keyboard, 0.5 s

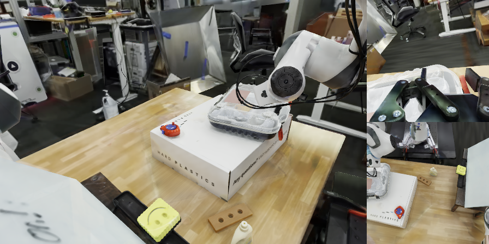R 359 339 800, 38 42 82, 81 28 -51, 64. Camera 538, -1 50 87, 100 3 0

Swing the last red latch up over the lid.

> r28 s39 i6 e6 j15 z13
